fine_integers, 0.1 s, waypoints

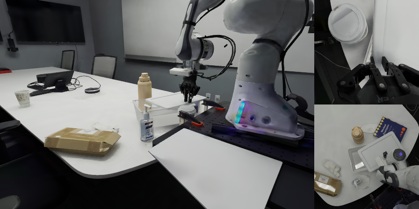R 342 -186 134, -2 7 -100, 98 -20 -3, 26. Camera -113 623 431, 61 -72 -33, -76 -64 0
34237,-18557,13432,-23900,-19393,-490,2577

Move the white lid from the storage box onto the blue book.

34041,-18509,17255,-24248,-19748,-66,25
